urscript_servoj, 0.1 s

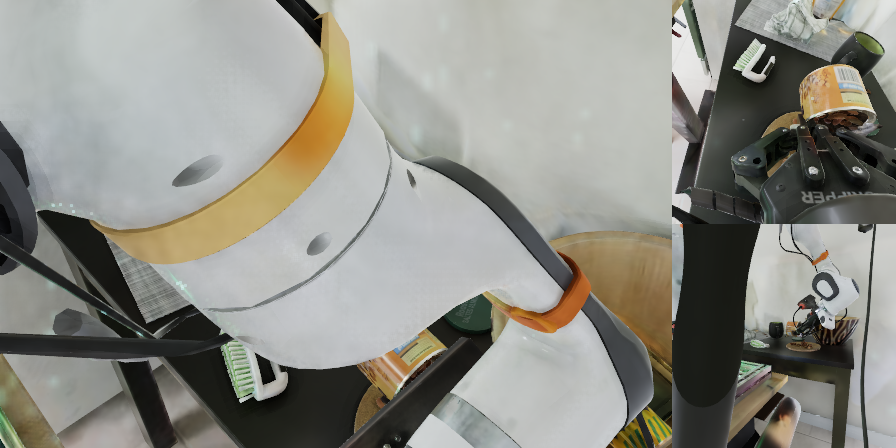R joints -52 28 4 -122 43 109 7, 405 -205 84, 20 78 -59, 96 -4 27, 6. Camera 117 -448 745, 45 53 -72, 76 -65 0
servoj([-0.8990, 0.4908, 0.0715, -2.1351, 0.7588, 1.9088, 0.1155])
rq_move(238)

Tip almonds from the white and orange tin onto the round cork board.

servoj([-0.7895, 0.2802, 0.0825, -2.3653, 0.7615, 2.1997, 0.1246])
rq_move(255)
